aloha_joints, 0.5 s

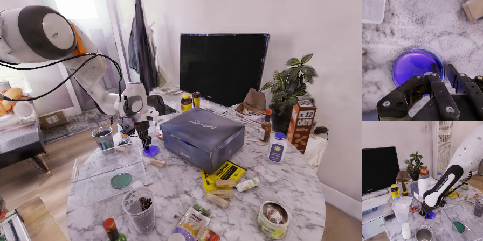R joints 26 52 -5 -96 7 147 32, 606 241 16, -3 0 -100, 27 96 -1, 22. Camera 151 -423 575, 66 58 -47, 63 -77 -7
[0.462, 0.902, -0.090, -1.679, 0.129, 2.567, 0.558, 0.25]

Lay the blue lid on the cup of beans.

[0.462, 0.901, -0.090, -1.680, 0.129, 2.567, 0.558, 0.00]
